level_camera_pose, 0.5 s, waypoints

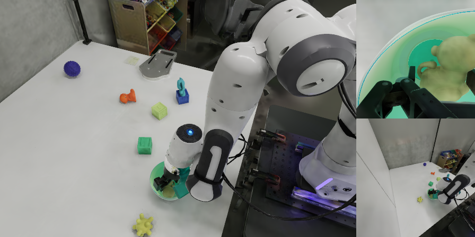R -37 862 407, -20 98 2, -80 -15 -57, 68. Camera 889, 0 76 65, 100 0 0
R491716352480598502420485443068

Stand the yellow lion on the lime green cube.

R490716351480598500421484441068
